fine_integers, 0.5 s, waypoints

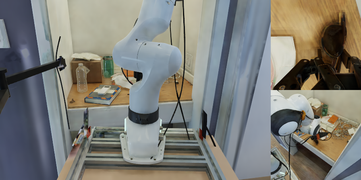R 475 18 18, -3 -1 -100, -96 27 3, 42. Camera -694 19 506, 93 2 -36, 2 -100 0
47544,1772,1827,18846,-24745,-237,4194

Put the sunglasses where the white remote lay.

47952,2154,1088,19281,-24840,-71,5674
